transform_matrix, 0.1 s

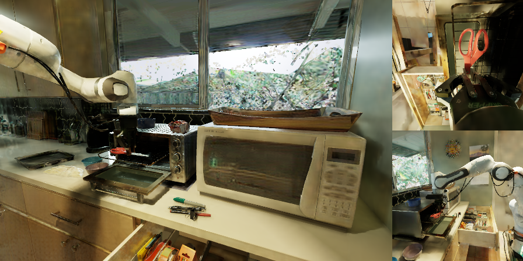R 649 84 177, -2 -1 -100, 100 8 -2, 20. Camera 125 -546 410, 86 48 -17, 48 -88 0
matrix: -0.077 0.997 -0.016 0.649 0.997 0.077 -0.007 0.084 -0.006 -0.016 -1.000 0.177; gripper: 0.020

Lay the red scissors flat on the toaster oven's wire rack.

matrix: -0.084 0.996 -0.007 0.648 0.996 0.084 -0.004 0.083 -0.004 -0.008 -1.000 0.165; gripper: 0.000
